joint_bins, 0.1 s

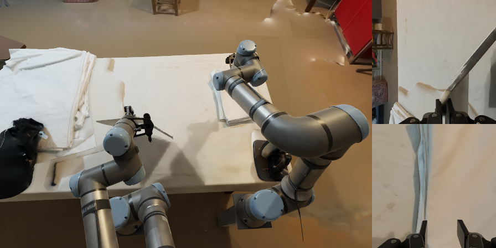R joints -74 -107 -95 -64 89 10, 622 -262 177, 8 0 -100, 10 -100 0, 41. L joints -70 -43 -141 -42 79 101, 377 237 314, 70 4 -71, -71 -6 -70, 9. Camera -87 34 1096, 47 -3 -88, -5 -100 1

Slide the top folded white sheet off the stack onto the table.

128 120 132 131 128 128 105 127 128 129 127 129 127 0
